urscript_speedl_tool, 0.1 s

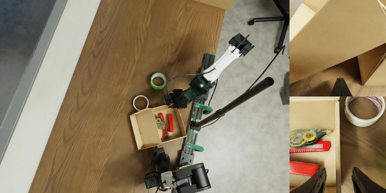R 137 1218 258, -57 80 -15, -24 1 97, 30. L 67 1288 28, -22 43 87, 97 2 24, 0. Camera 1322, 0 97 24, 100 0 0

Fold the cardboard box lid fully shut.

speedl(in_tool([0.020, -0.012, -0.009, 0.03, 0.05, -0.01]), a=5) # right
rq_move(255) # right
speedl(in_tool([0.031, -0.002, 0.058, -0.10, 0.05, 0.16]), a=5) # left
rq_move(255) # left
